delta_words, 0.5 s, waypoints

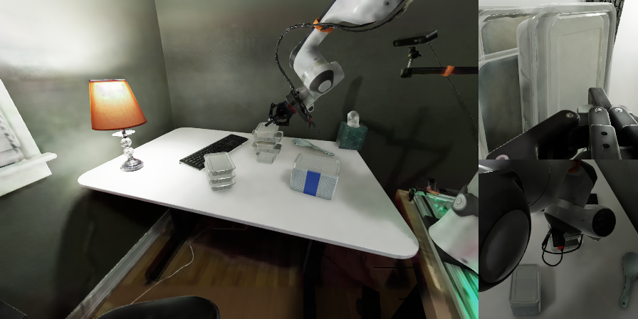R 132 236 834, -71 67 19, -65 -74 18, 0. Camera 414, 0 45 89, 100 0 0

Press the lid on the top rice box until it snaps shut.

R right 6 up 2 near 2 tipaway 1 tipleft 2 close 1
